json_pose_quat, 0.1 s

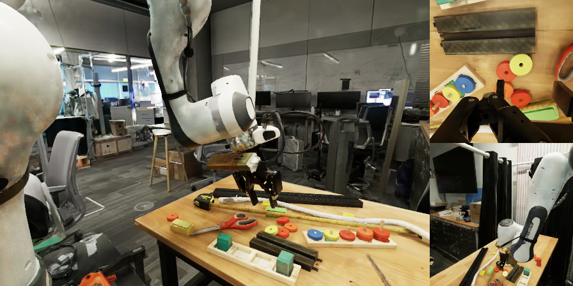R 539 63 94, 22 -19 -96, -6 98 -21, 53. Camera 58 -301 387, 64 74 -20, 76 -65 -2
{"arm": {"position": [0.539, 0.063, 0.094], "rotation": [0.105, -0.043, 0.988, -0.103], "gripper": 0.053}}

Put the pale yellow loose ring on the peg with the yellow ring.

{"arm": {"position": [0.539, 0.065, 0.085], "rotation": [0.115, -0.049, 0.988, -0.092], "gripper": 0.054}}
